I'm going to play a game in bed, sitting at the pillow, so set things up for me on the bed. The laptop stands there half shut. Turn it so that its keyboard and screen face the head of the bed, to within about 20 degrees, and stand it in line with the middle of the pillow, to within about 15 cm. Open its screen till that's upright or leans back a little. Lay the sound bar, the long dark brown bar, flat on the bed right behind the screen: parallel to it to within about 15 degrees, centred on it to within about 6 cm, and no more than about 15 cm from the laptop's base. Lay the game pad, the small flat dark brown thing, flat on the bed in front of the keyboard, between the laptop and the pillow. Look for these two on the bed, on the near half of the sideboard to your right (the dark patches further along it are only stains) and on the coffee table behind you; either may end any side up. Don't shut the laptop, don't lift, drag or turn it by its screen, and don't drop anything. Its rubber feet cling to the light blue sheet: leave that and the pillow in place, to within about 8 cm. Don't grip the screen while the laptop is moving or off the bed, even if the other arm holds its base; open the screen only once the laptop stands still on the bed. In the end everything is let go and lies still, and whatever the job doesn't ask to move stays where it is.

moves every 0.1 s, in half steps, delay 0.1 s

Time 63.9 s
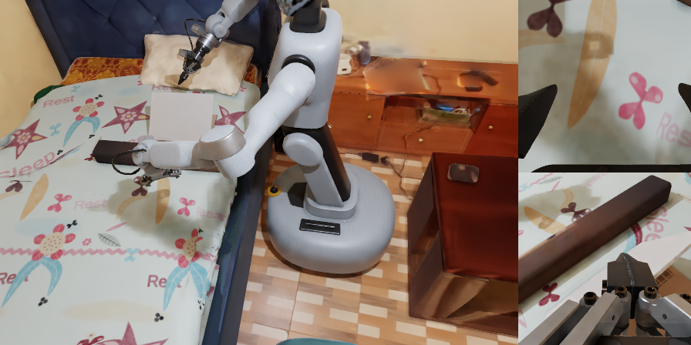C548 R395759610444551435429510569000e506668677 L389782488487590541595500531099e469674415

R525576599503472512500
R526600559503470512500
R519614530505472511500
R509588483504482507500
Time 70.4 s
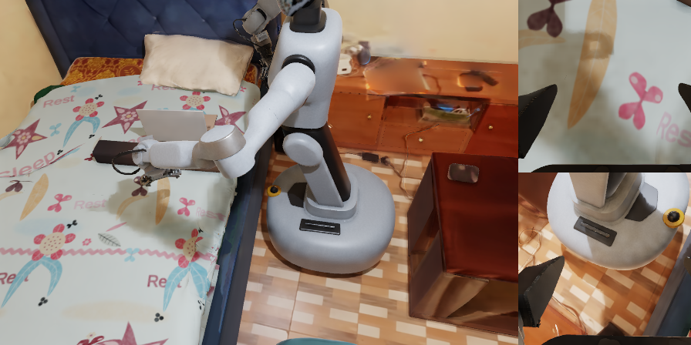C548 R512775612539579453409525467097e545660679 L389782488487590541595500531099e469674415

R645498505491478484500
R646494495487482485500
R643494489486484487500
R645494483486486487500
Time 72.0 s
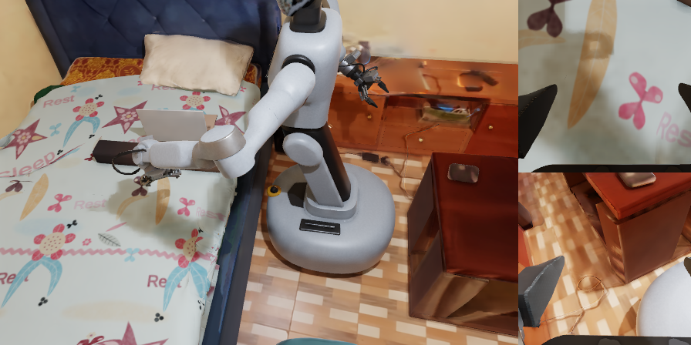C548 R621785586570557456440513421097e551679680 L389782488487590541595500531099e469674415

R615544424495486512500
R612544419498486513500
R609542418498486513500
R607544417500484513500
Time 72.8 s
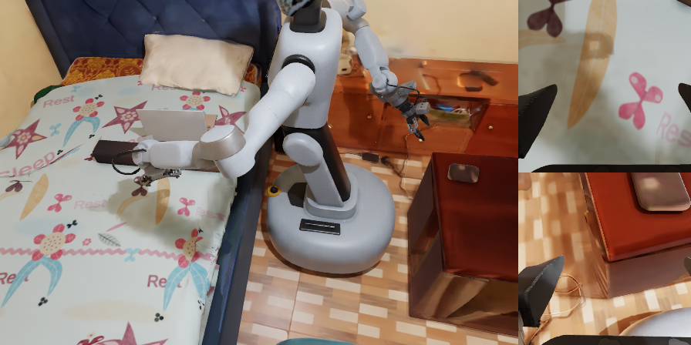C548 R661806552562573472459500409097e588716652 L389782488487590541595500531099e469674415

R603546409505478517500
R601548412508476519500
R601546412508476519500
R565526452503486512500
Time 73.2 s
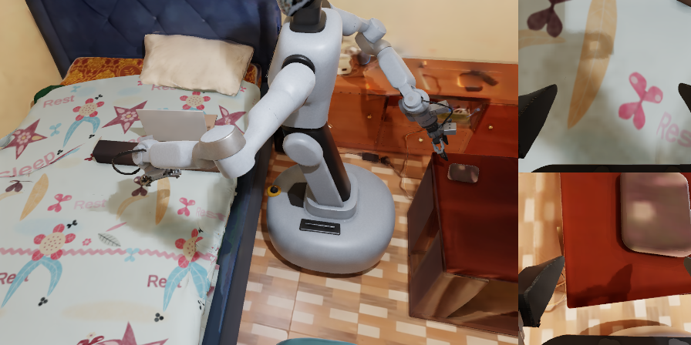C548 R679816532554583484473499404097e601725628 L389782488487590541595500531099e469674415

R528508496502494501500
R506506515
hold
R499502496
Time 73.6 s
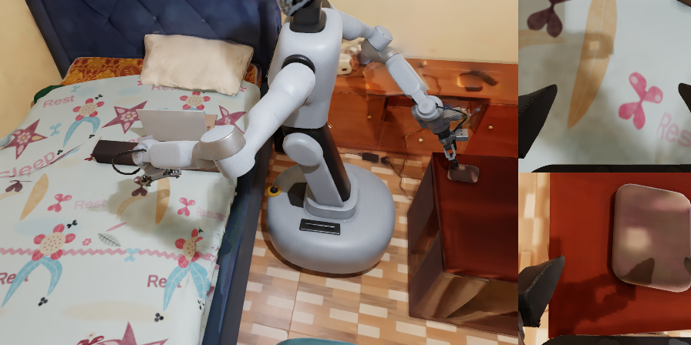C548 R683817531554583486476500403097e604727619 L389782488487590541595500531099e469674415

R499502496
hold
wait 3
R503510482500502500500
R504518465500506500500
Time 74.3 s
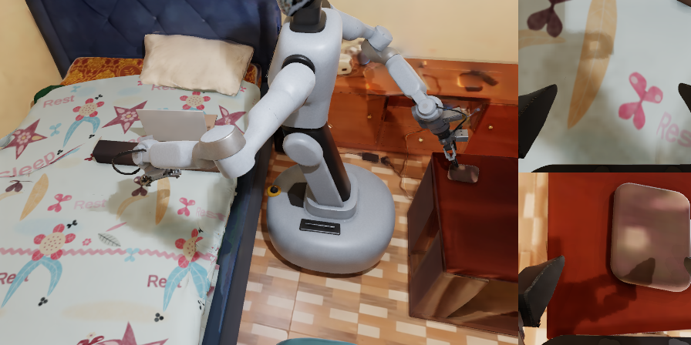C548 R683818530554583486475500403097e604727617 L389782488487590541595500531099e469674415

R507524458500508500500
R511526468500506500500
R510516485
R511514495
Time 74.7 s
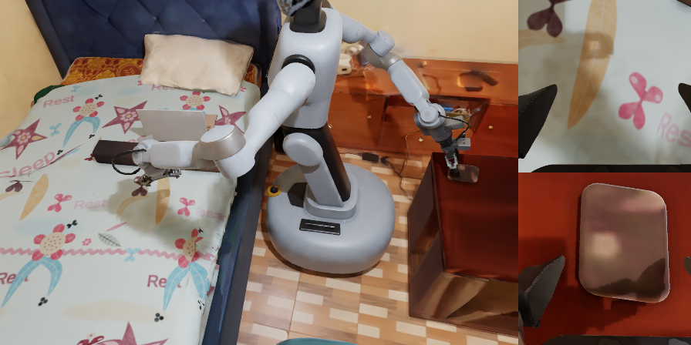C548 R684822522553583483471499404097e605729611 L389782488487590541595500531099e469674415

R515518495
R515520495
R513520500
R511516501
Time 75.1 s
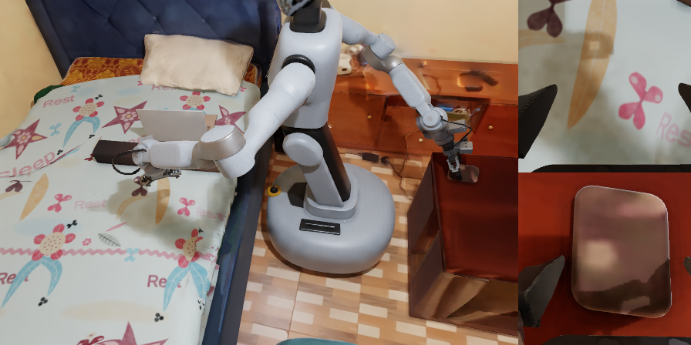C548 R687826521553583483471499404098e605729607 L389782488487590541595500531099e469674415

R507510502
R506508500
R508510500
R508512498
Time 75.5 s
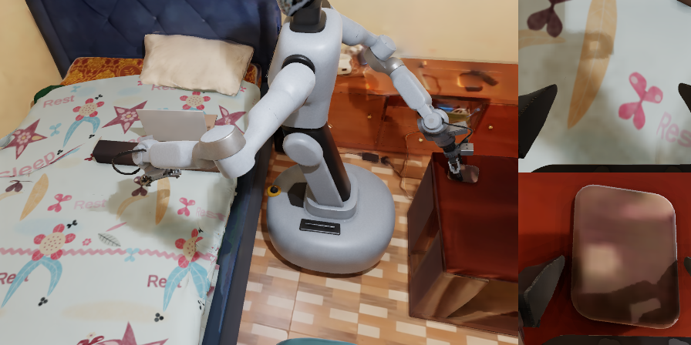C548 R688828521553583483471499404098e605730605 L389782488487590541595500531099e469674415

R508512500
R504508501500500500460
R502504501500500500460
R501500502502500499460
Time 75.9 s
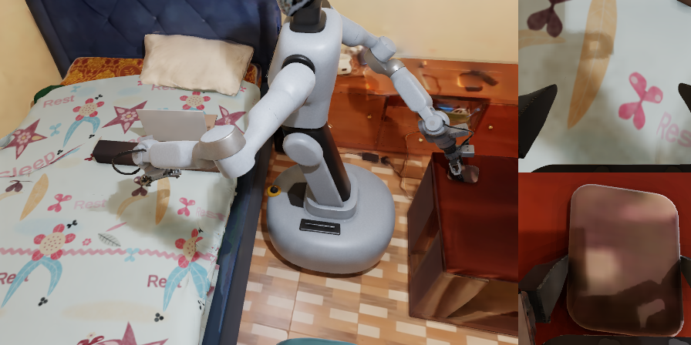C548 R689829520553583483471499404085e605730604 L389782488487590541595500531099e469674415

R501500504502500499460
R501502504500500500460
R501502502500500500460
hold
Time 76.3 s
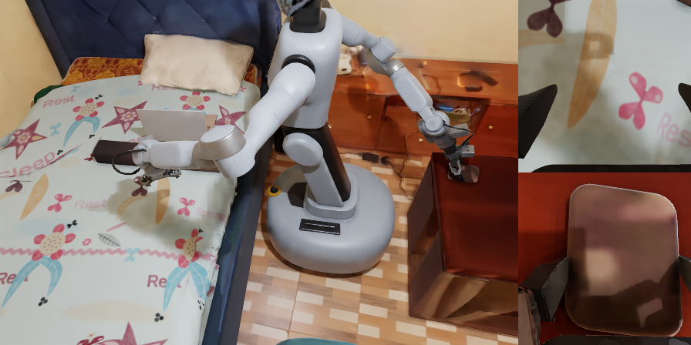C548 R689829520553583483471499404085e605730605 L389782488487590541595500531099e469674415

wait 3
R493470510
R483442520
R469420530496506499490
R452416535493510498490
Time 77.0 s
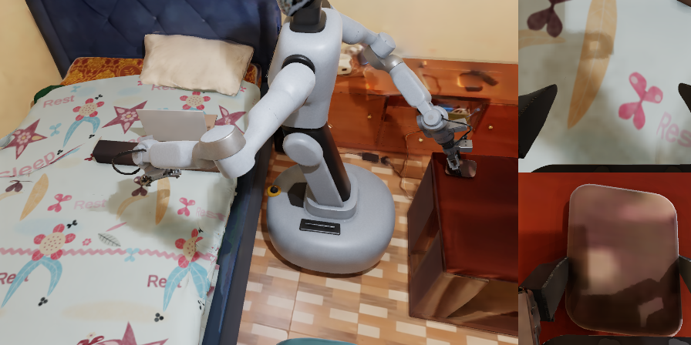C548 R685821526552584484470500405085e604727615 L389782488487590541595500531099e469674415

R428426561493514498490
R410432568489520499490
R404436576489522499490
R402436577491520498490e442430630
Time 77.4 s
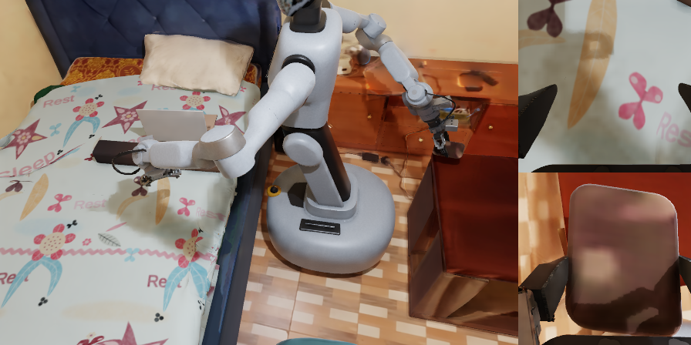C548 R670809544551582475460496408085e597718641 L389782488487590541595500531099e469674415

R401434575493520496490e433424620
R403432574493522496490
R401434575491520496490
R404434576492520494490
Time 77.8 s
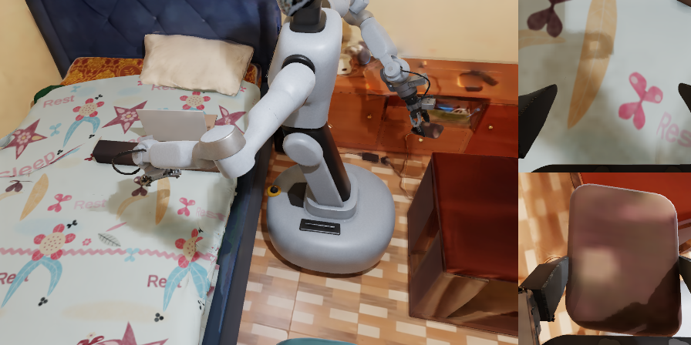C548 R651797562549580464448494415085e580702665 L389782488487590541595500531099e469674415

R399438575492520494490
R397438574494520495490
R394442571496522495490
R393442569496524493490
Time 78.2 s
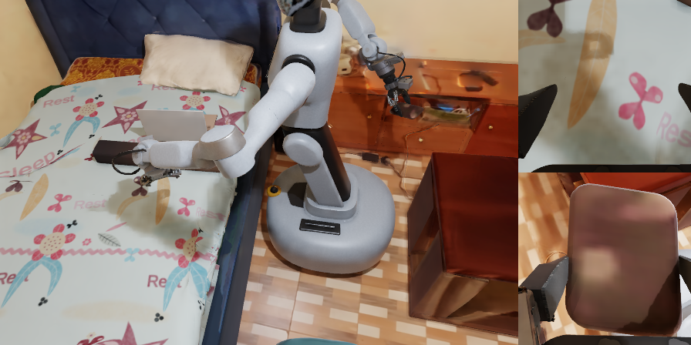C548 R631785579546576454435494424085e554682678 L389782488487590541595500531099e469674415

R387452569498524494490
R384460567502526493490
R378468561505528494490
R376476561505528496490e382412466
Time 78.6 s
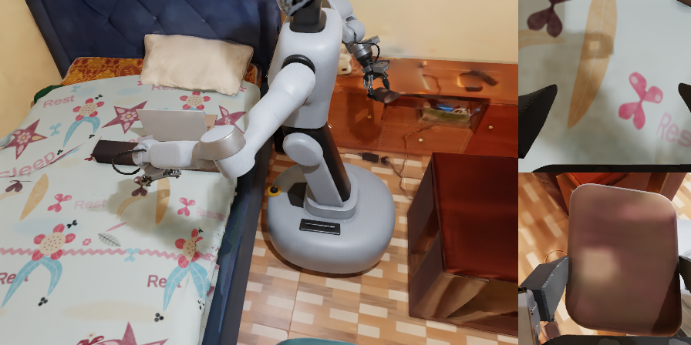C548 R607777593540575447421499439085e528661679 L389782488487590541595500531099e469674415

R373484556508532498490e398422459
R374490554508532500490
R370496547509532502490
R370500547511532503490
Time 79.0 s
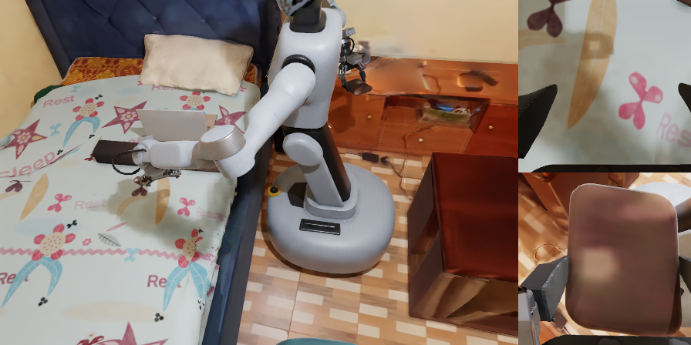C548 R580775605527578443408503461085e510645671 L389782488487590541595500531099e469674415

R366502541510532505490
R367502537509534508490
R363502532509532508490
R365500529509532508490
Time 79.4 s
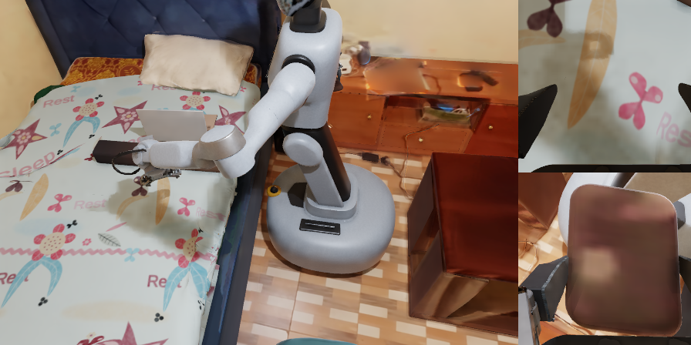C548 R552776613509583445401502486085e504633662 L389782488487590541595500531099e469674415

R363498523507532508490
R364498521507532508490
R363496517507532508490
R364494511505532509490
